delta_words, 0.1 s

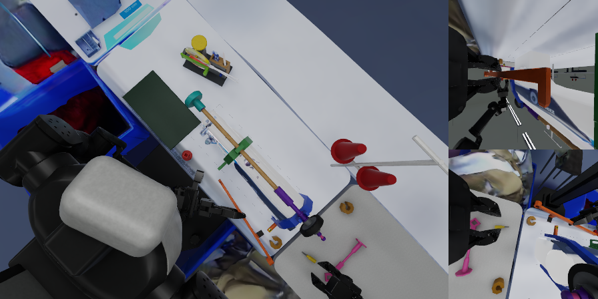R 328 994 -360, -30 94 16, 60 5 80, 34. L 66 1021 -174, 98 0 -22, 0 -100 0, 16. Camera 1104, 0 100 7, 100 0 0

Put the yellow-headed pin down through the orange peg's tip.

R right 28 down 21 near 8 ccw 2 tipright 5 open 1 L right 19 down 9 away 21 tipaway 0 close 16
